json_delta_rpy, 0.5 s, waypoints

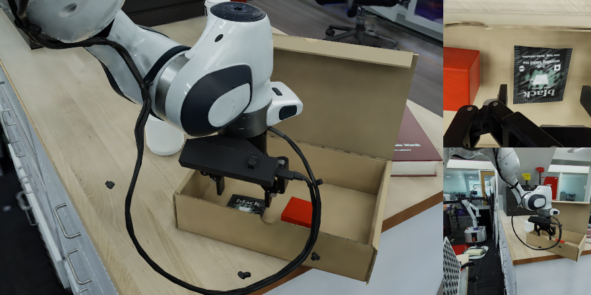R 635 79 43, 12 5 -99, -46 89 -1, 81. Camera 196 -361 590, 54 61 -58, 75 -66 0

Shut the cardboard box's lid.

{"arm": {"position": {"x": -31.0, "y": 37.2, "z": 85.3}, "rotation": {"roll": -16.0, "pitch": -1.7, "yaw": 14.4}, "grip": 0.84}}
